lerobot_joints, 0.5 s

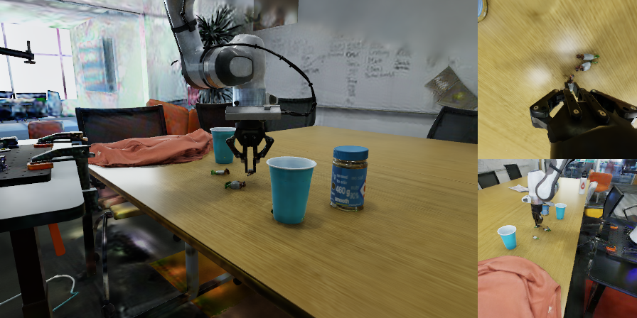R joints -17 52 11 -103 -23 155 -48, 624 -47 40, 3 -1 -100, -84 54 -3, 17. Camera 158 -759 267, 50 83 -23, 86 -51 0
{"j1.pos": -17.0, "j2.pos": 52.4, "j3.pos": 11.5, "j4.pos": -103.0, "j5.pos": -23.1, "j6.pos": 155.2, "j7.pos": -47.7, "grip.pos": 19}

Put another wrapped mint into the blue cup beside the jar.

{"j1.pos": -29.1, "j2.pos": 39.7, "j3.pos": 14.0, "j4.pos": -111.9, "j5.pos": -17.8, "j6.pos": 150.1, "j7.pos": -51.9, "grip.pos": 0}
